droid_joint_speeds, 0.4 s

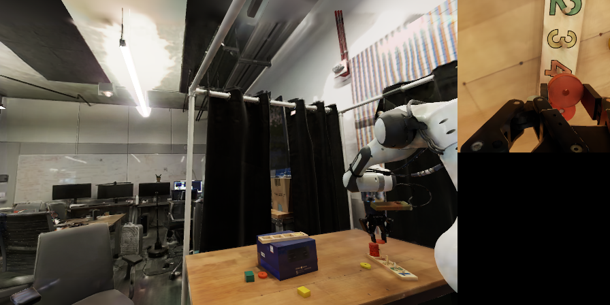R joints -44 24 1 -99 1 124 -16, 482 -449 93, 0 1 -100, 47 88 1, 37. Camera -63 498 392, 91 -40 14, -39 -92 -4

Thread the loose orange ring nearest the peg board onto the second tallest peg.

[0.00, 0.00, 0.01, 0.00, 0.00, 0.01, 0.00, 1.00]
